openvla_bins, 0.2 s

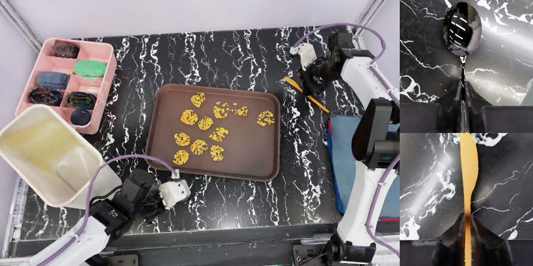R 351 -140 954, -27 4 96, 74 -63 23, 7. L -100 203 823, 55 5 83, 43 83 -34, 5. Camera 856, -1 -37 -93

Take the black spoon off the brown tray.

128 128 128 128 129 129 77 128 127 128 128 128 128 77
